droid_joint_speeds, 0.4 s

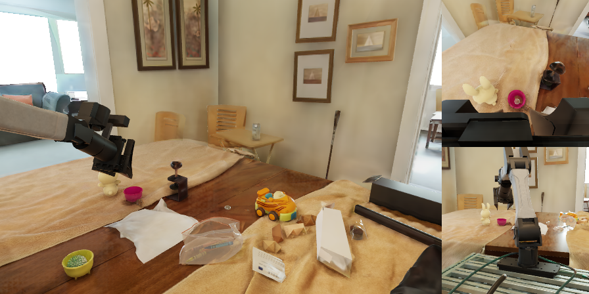R joints 33 126 102 -12 0 0, 501 325 113, 69 45 -57, 54 -84 0, 56. Camera 209 -451 427, 64 72 -28, 75 -66 1

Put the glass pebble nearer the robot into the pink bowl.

[0.00, 0.00, 0.00, 0.00, 0.00, 0.00, 0.24]
